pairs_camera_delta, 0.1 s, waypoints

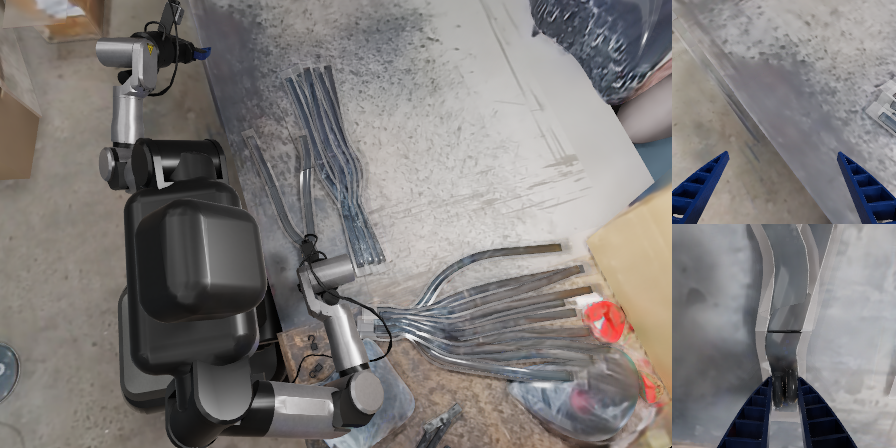R -47 168 1231, -8 16 98, 92 -37 14, 21. L -417 -517 1236, 25 -44 86, 93 35 -9, 102. Camera 1254, 0 -28 -96

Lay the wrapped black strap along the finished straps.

R: position x=-46 y=-71 z=+27 rotation rx=-0.5 ry=+1.4 rz=-3.6 grip=-21 | L: position x=+0 y=+0 z=+0 rotation rx=-0.3 ry=+0.2 rz=+0.0
